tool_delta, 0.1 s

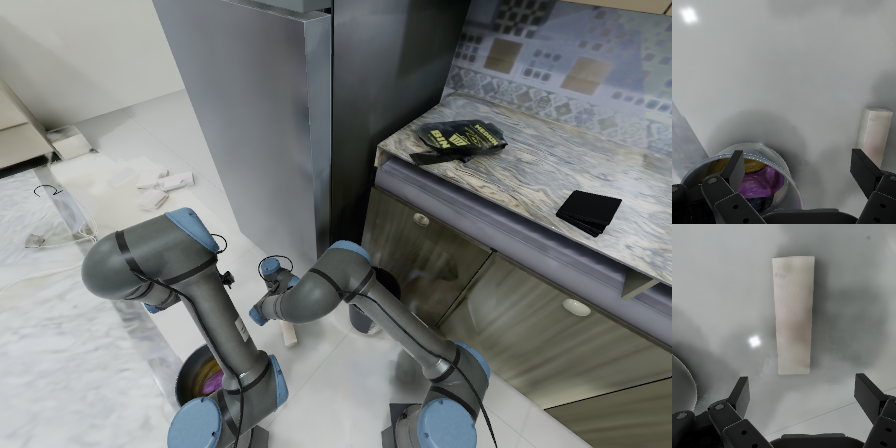R -224 1225 533, 7 98 -19, 94 1 35, 88. L -483 1079 557, 0 100 0, 91 0 42, 88. Camera 535, 1 75 66, 100 -2 0

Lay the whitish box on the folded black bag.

R500500504500500500501 L500500500
